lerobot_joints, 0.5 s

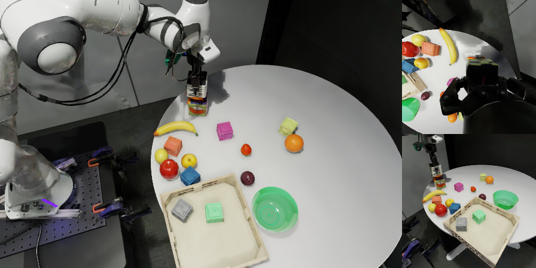R joints 6 29 17 -104 -12 132 53, 603 232 167, 0 -1 -100, 40 91 -1, 68. Camera 386 -491 959, 17 52 -84, 95 -30 0
{"j1.pos": 6.1, "j2.pos": 29.0, "j3.pos": 16.6, "j4.pos": -104.3, "j5.pos": -11.6, "j6.pos": 131.6, "j7.pos": 52.6, "grip.pos": 77}

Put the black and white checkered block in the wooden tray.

{"j1.pos": 5.7, "j2.pos": 28.1, "j3.pos": 16.9, "j4.pos": -105.3, "j5.pos": -10.7, "j6.pos": 131.5, "j7.pos": 51.4, "grip.pos": 31}
